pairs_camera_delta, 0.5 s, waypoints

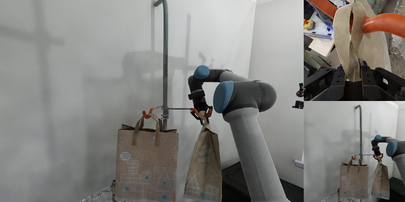R 296 118 1001, 10 88 -47, -90 28 33, 17. Camera 596, 1 -98 -17

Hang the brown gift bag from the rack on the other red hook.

position x=-1 y=-2 z=+0 rotation rx=+1.1 ry=-0.4 rz=+2.1 grip=+51
